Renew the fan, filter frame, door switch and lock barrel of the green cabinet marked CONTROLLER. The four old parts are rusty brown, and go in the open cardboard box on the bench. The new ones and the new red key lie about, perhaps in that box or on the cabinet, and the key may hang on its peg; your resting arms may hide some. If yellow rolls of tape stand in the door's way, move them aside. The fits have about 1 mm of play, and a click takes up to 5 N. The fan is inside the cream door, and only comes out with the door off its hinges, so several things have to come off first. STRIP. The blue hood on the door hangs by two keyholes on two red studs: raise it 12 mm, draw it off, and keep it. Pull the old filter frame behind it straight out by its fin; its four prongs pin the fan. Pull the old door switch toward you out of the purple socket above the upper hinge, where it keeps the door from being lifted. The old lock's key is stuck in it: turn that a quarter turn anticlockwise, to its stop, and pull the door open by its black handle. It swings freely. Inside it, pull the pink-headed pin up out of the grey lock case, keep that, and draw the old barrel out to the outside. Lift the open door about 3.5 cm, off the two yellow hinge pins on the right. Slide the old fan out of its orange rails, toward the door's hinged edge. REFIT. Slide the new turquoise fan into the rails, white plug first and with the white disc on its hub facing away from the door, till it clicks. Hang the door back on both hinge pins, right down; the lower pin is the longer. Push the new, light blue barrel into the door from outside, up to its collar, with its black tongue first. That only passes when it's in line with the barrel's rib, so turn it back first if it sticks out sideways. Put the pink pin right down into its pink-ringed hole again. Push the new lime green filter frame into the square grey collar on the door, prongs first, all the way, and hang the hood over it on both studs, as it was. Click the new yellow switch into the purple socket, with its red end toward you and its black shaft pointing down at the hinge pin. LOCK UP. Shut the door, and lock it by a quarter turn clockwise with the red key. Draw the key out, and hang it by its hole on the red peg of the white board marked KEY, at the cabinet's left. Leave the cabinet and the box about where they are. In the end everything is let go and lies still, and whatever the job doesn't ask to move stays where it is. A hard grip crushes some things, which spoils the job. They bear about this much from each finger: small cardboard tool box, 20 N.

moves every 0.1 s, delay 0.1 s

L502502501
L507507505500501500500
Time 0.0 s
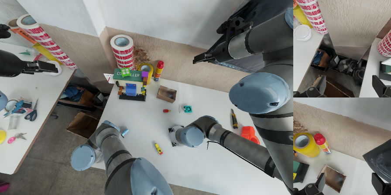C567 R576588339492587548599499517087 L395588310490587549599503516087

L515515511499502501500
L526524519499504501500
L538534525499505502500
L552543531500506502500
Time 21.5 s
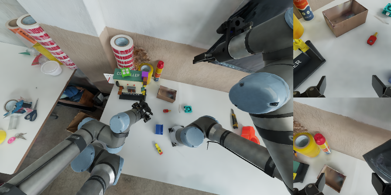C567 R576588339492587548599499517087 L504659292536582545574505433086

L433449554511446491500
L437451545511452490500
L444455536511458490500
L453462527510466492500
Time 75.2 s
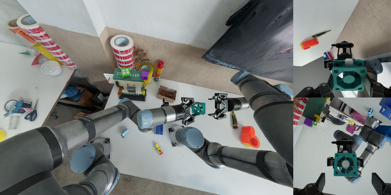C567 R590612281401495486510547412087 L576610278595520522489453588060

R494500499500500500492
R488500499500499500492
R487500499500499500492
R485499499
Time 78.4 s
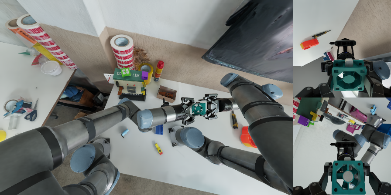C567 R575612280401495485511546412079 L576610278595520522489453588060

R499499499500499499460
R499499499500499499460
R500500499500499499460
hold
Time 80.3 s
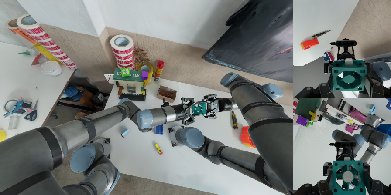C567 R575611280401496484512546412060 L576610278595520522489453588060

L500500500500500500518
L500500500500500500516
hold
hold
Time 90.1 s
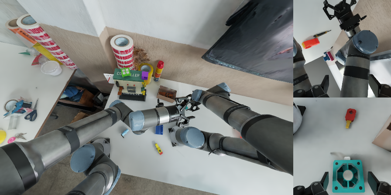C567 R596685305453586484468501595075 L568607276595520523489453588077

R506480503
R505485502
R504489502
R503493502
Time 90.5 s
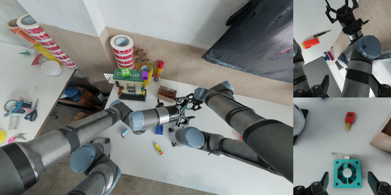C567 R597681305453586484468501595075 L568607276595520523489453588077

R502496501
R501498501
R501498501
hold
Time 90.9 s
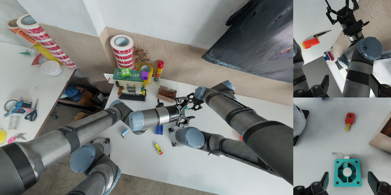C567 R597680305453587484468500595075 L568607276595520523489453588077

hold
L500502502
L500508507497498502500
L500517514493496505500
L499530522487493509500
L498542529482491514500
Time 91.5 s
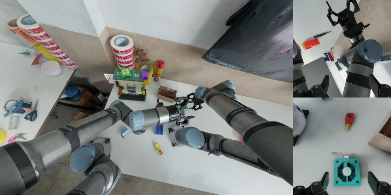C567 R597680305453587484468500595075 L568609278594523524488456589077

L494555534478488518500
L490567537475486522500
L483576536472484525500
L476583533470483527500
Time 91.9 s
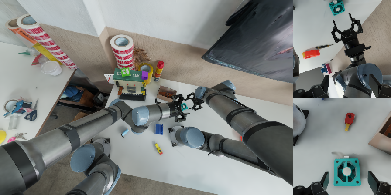C567 R597680305453587484468500595075 L566625287585544527483474595077

L468588528469483530500
L460590521469483531500
L453589513470483532500
L448584505471484533500
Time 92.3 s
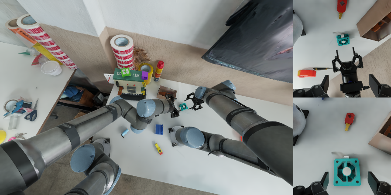C567 R597680305453587484468500595075 L558644293570567524475492597077

L445577498472485532500
L444568492475486531500
L446558488477488528500
L450547486481490524500
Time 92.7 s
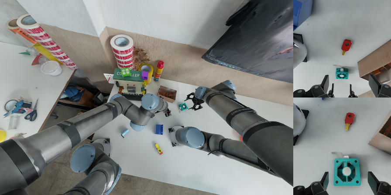C567 R597680305453587484468500595075 L546662292547587513463506593077

L458536487484492520500
L468525489489495515500
L480515493493497510500
L488508496496498505500
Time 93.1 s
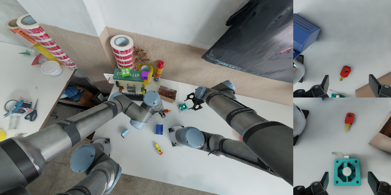C567 R597680305453587484468500595075 L536671288533594504456512589077

L494504499498499503500
L497502500
hold
hold
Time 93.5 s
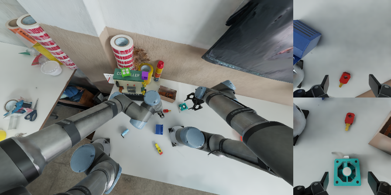C567 R597680305453587484468500595075 L535672288531595502455512589077

hold
L498502500499499501500
L491507496496498504500
L480514491493495510500
L466522485488493517500
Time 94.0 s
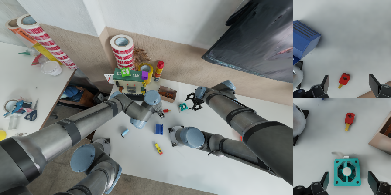C567 R597680305453587484468500595075 L533673287528596501454513588077

L451527477484491523500
L437529470481489530500
L426526462478489535500
L417520457477489539500
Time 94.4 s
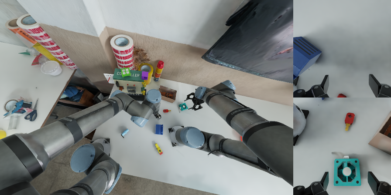C567 R597680305453587484468500595075 L521680282509599488444515582077

L412510453476490541500
L411500451477491542500
L413489453478493541500
L420481456480495538500
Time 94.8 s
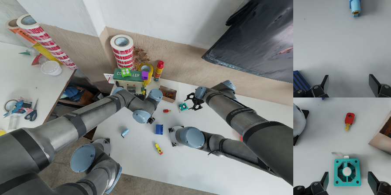C567 R597680305453587484468500595075 L500682270478592468433510574077

L430476462482497534500
L443475470485499528500
L458479478489499521500
L473486486493500513500
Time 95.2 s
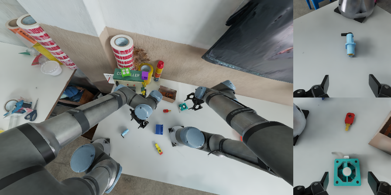C567 R597680305453587484468500595075 L484677261456577454430502571077

L485491492496500507500
L492496496498500504500
L496498498
hold
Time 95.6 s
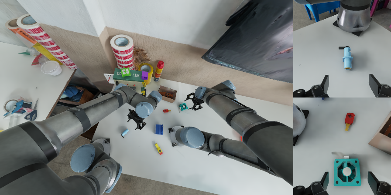C567 R597680305453587484468500595075 L481675259451573452430500571077

hold
hold
hold
hold
L497504497500500500468
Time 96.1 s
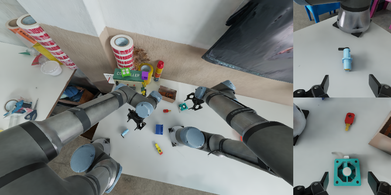C567 R597680305453587484468500595075 L480675259451572452430500571077

L494508495500501500468
L494508495500501500468
L491511492
L490512491500501501480
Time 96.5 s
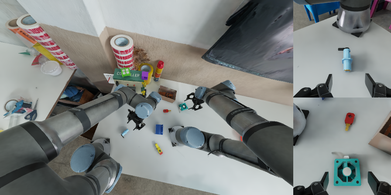C567 R597680305453587484468500595075 L479676258450572452430500572051

L488514490500501501495
L490512491
L490513491
L489514490
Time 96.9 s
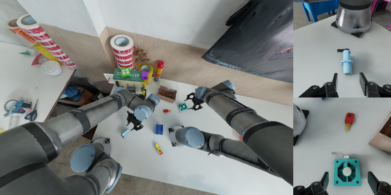C567 R597680305453587484468500595075 L477679256449572452431499572045

L490513491
L489513490
L490513491
L491511492
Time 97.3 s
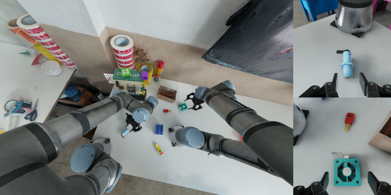C567 R597680305453587484468500595075 L474683253449572452431499572045

L492511493
L492510493
L494508495
L495506495
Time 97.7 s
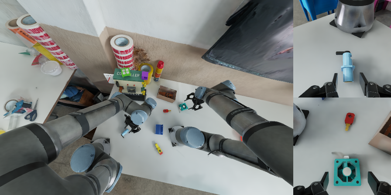C567 R597680305453587484468500595075 L473685252449572452431499572045

L496505496
L497504497
L498503498
L499502499500500500460
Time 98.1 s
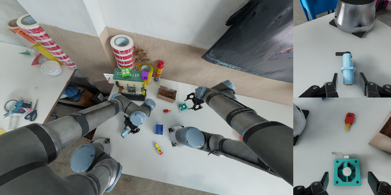C567 R597680305453587484468500595075 L472686251449572452431499572045

L499501499500500500460
L500500499500500500460
hold
L500500500500500500466
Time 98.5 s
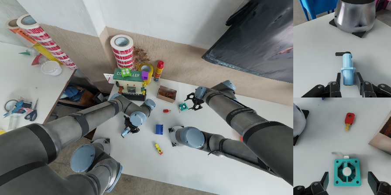C567 R597680305453587484468500595075 L472686251449572452431499572021

L500500500500500500479
L500500500500500500479
L500500500500500500479
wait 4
L500496500
L501491501
L501485501
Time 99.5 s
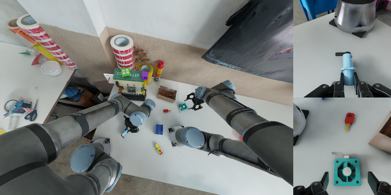C567 R597680305453587484468500595075 L472686250449572452431499572021

L501480502
L501482502
L501482501
L501483501
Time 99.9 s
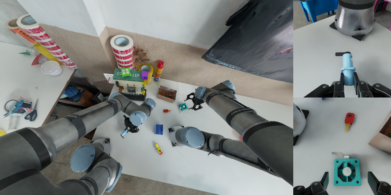C567 R597680305453587484468500595075 L472682251449571452431499572021

L501487501
L501490501
L501494501
L500496501
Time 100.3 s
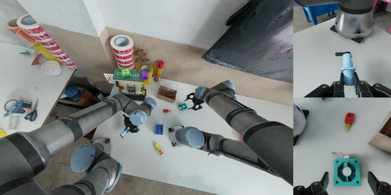C567 R597680305453587484468500595075 L472679251449571452431499572021

L500498501
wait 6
L501500498500498500490
L504499495500493499490
L510498491500484499490
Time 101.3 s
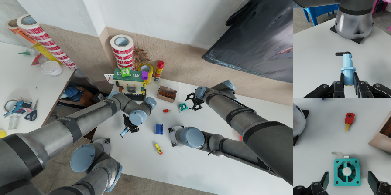C567 R597680305453587484468500595075 L472679251450572452430499572021

L517496486500474498490
L525493483500463498490
L534489482499453497490
L543483484497444498490
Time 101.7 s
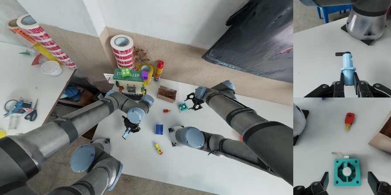C567 R597680305453587484468500595075 L476677248463573442416500554021

L553477490495437498490
L561470499492431499490
L567463511489426499490
L570456525486423499490
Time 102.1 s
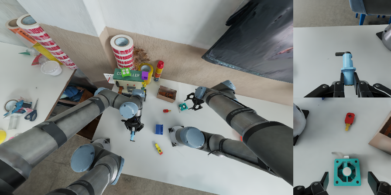C567 R597680305453587484468500595075 L489672246500571429400503503021

L570450539482422498490
L566444554479423497490
L558439566476425495490
L548437575474429493490
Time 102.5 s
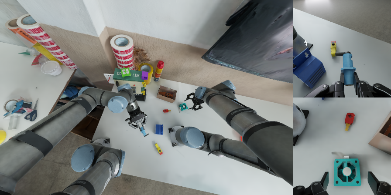C567 R597680305453587484468500595075 L506660256547560435419501442021

L537436580473434491490
L526438581474440489490
L516442578476447489490
L508449570479455489490
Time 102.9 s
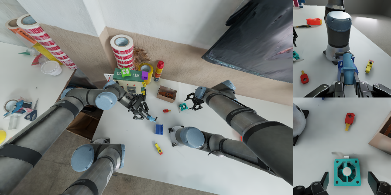C567 R597680305453587484468500595075 L514645275581544460460489409021

L502458559482464490490
L499470543487474492490
L498481528491484494490
L499489516495491497490
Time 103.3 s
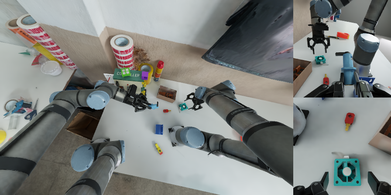C567 R597680305453587484468500595075 L515635288592533480486479403021

L499495508497496498490
L500498503
hold
hold
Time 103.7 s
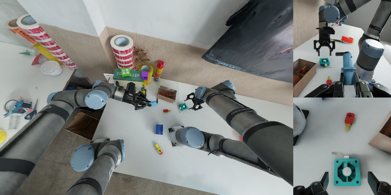C567 R597680305453587484468500595075 L514634290593531482489477403021

R499499501
R495497504501502500500
R489492508501504500500
R482486513501506500500
R474480517501508500500
